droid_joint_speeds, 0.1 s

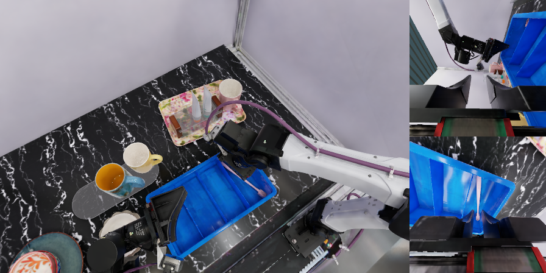R joints 25 85 62 -52 5 7, 253 -198 100, 26 2 -96, 28 -96 5, 20. L joints -29 101 34 79 70 76, 264 -8 211, -17 -98 7, -4 -7 -100, 41. Camera 153 2 757, 35 -24 -91, -56 -83 0

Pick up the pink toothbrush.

[-0.01, 0.10, -0.25, 0.36, 0.00, -0.01, 0.77, 0.00, 0.00, 0.00, 0.00, 0.00, 0.00, 0.53]
